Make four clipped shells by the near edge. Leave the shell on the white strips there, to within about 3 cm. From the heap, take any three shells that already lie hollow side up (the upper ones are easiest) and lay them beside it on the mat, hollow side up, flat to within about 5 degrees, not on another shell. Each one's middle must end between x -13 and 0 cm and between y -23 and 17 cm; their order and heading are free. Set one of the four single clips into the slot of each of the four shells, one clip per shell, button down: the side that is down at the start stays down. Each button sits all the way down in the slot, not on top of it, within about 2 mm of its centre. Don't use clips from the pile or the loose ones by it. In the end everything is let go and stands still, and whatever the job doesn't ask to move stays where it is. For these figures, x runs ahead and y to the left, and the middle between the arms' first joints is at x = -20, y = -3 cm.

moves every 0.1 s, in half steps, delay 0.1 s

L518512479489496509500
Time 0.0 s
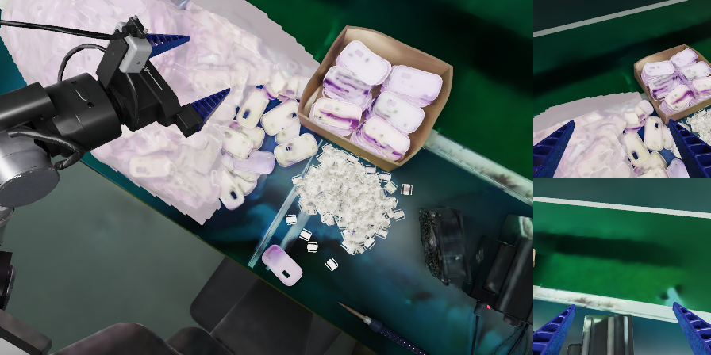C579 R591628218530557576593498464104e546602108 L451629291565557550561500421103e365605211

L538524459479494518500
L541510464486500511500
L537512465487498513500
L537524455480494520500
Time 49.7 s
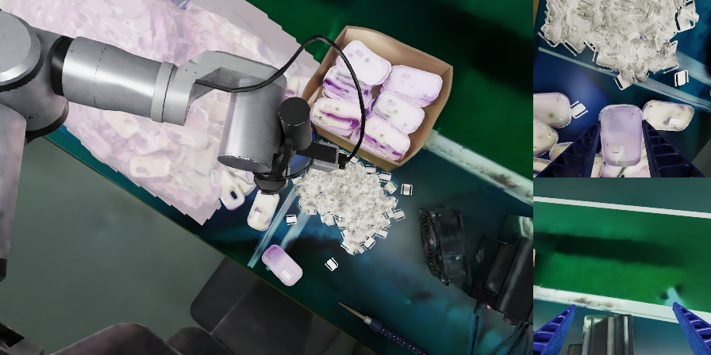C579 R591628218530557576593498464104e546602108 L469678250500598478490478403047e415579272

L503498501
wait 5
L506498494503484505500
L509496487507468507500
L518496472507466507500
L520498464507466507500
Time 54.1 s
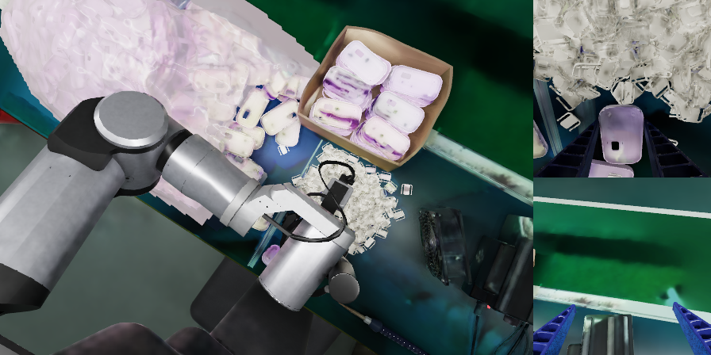C579 R591628218530557576593498464104e546602108 L487686220500600500587500451057e435602257

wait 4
L500498500
L500486500
L500476500
L510470486499514498474
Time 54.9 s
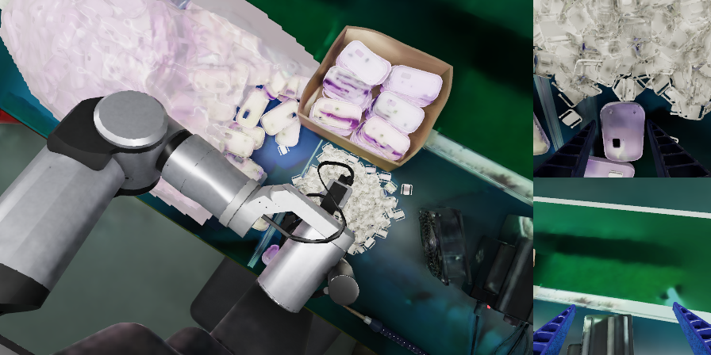C579 R591628218530557576593498464104e546602108 L486684220499600500588500452057e436601256

L518470469502528499474
L525480453502528499487
L522494453500522500500
L518498462500518500500
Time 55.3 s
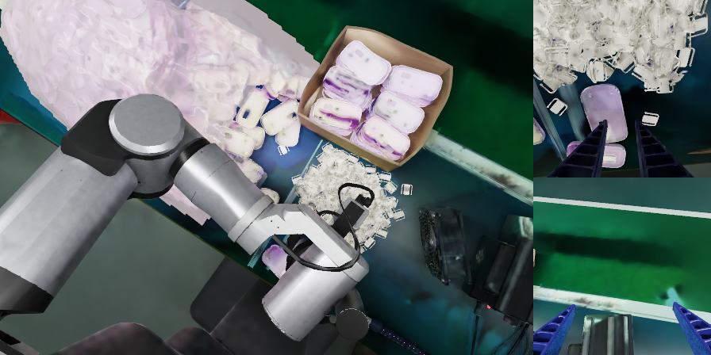C579 R591628218530557576593498464104e546602108 L490680212500600500579500438032e442600255

L511498476500512500500
L510502482500512500500
L508508483501516502500
L508506483500514500500
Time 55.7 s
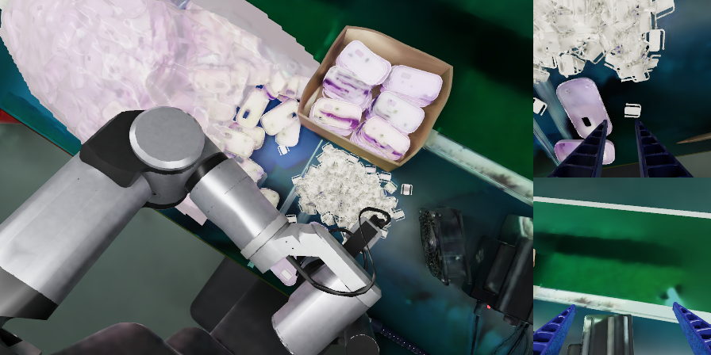C579 R591628218530557576593498464104e546602108 L493681206500600500570500429032e447601251

L506504487500512500500
L506504491500510500500
L504506495
L502508499
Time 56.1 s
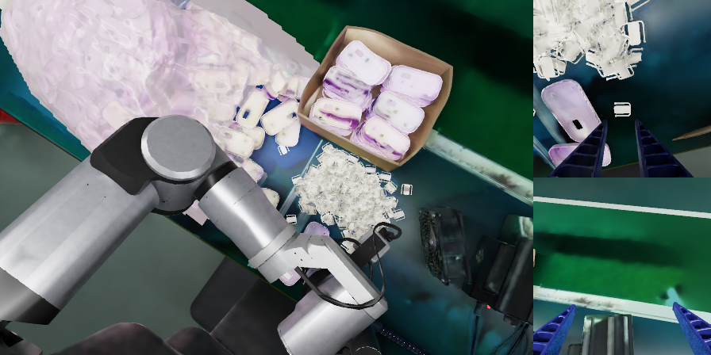C579 R591628218530557576593498464104e546602108 L494682204500600500566500425032e449601249

L500510500
L500512500
L500510500e504494502
L500504500e505492504
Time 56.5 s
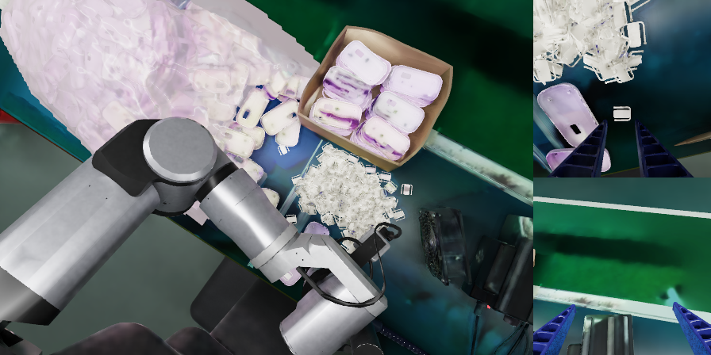C579 R591628218530557576593498464104e546602108 L494684204500600500566500425032e449601249

hold
hold
hold
L500504500
L500508500
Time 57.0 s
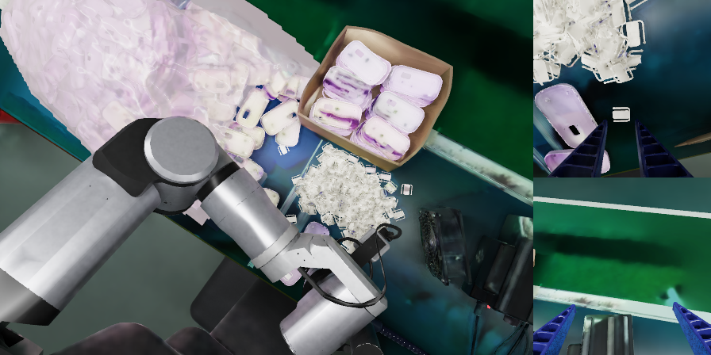C579 R591628218530557576593498464104e546602108 L494684204500600500565500424032e450601249

L501512502
L502508499
L499508498
L499510498
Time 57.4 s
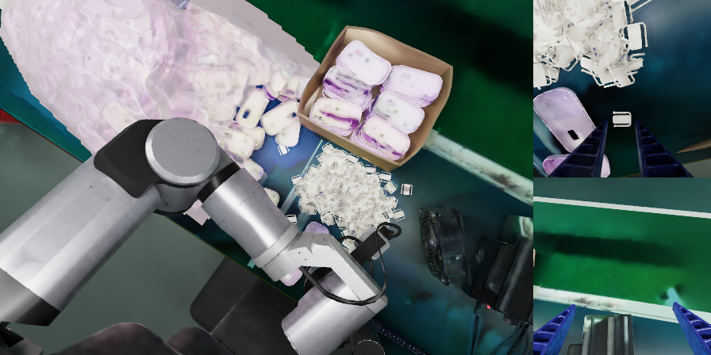C579 R591628218530557576593498464104e546602108 L494686204500600500566500425032e450601249

L499508498500498500480
L499502498500500500481
L499500498500500500490
L500500500500500500494
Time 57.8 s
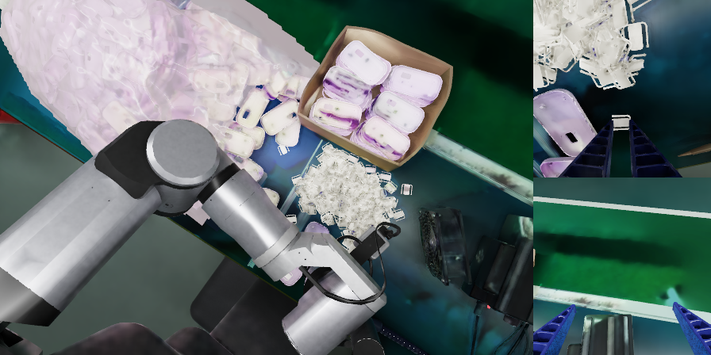C579 R591628218530557576593498464104e546602108 L494687204500600500566500425019e450601249

L500500500500500500494
L499500498500500500494
L499500498500500500504
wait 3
L500490500500516500500
L500480500500532500500
L500478504500536500500
L497482507500536500500
